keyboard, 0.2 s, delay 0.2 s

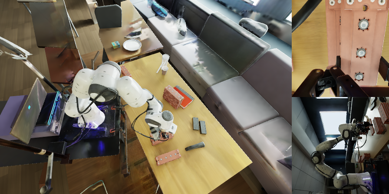R 137 1062 320, 0 100 -1, -33 1 94, 61. Camera 1173, 1 84 54, 100 -1 0

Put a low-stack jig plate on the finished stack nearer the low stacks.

> d2 f3 s5 x41
